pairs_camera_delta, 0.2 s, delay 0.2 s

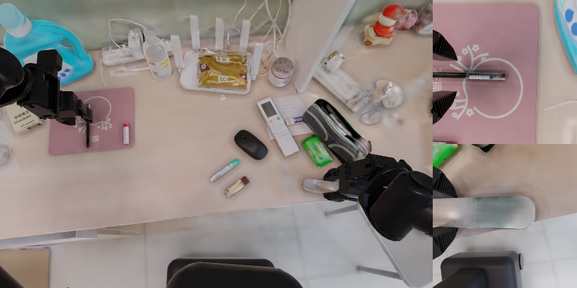R 324 125 834, -17 29 94, -13 94 -31, 36. L -404 -72 860, -1 24 97, 99 -11 3, 40. Camera 849, -1 -32 -95

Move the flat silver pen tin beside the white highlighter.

R: position x=+0 y=-7 z=-22 rotation rx=+0.0 ry=+0.0 rz=-0.1 grip=-10 | L: grip=+1
